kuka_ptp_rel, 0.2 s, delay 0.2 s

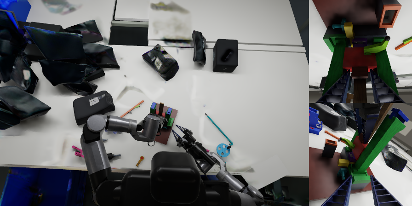R joints 0 -51 38 -113 -29 -8 -118, 372 -90 106, 70 70 -15, 67 -56 50, 38. L joints -94 47 -88 -115 -130 -65 4, 434 11 146, 48 -16 -86, 31 95 0, 42. Camera 55 48 1298, 38 0 -93, 4 -100 2

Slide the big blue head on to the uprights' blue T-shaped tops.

R: GRIP(39.0)
L: PTP_REL {A1 -0.74, A2 0.77, A3 0.42, A4 -1.75, A5 0.72, A6 -1.03, A7 -0.56}
L: GRIP(42.8)
